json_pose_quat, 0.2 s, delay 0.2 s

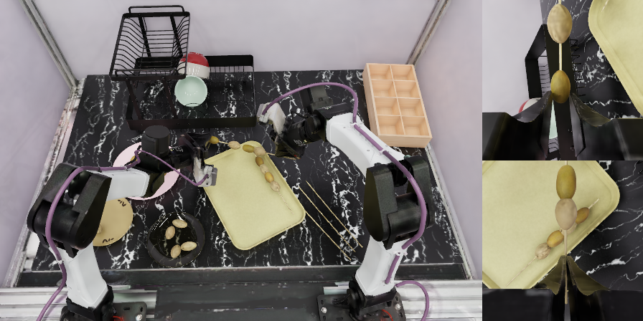R 383 -135 129, 21 65 -73, 95 -30 1, 1. L 439 55 118, 48 -81 -33, -39 14 -91, 19. Camera -151 -25 956, 53 -1 -85, -4 -100 -1
{"right": {"position": [0.383, -0.135, 0.129], "rotation": [0.213, -0.750, -0.550, -0.299], "gripper": 0.001}, "left": {"position": [0.439, 0.055, 0.118], "rotation": [0.076, -0.319, 0.750, -0.574], "gripper": 0.019}}

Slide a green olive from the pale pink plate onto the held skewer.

{"right": {"position": [0.385, -0.133, 0.131], "rotation": [0.218, -0.747, -0.549, -0.304], "gripper": 0.000}, "left": {"position": [0.426, 0.025, 0.120], "rotation": [0.067, -0.304, 0.753, -0.580], "gripper": 0.017}}
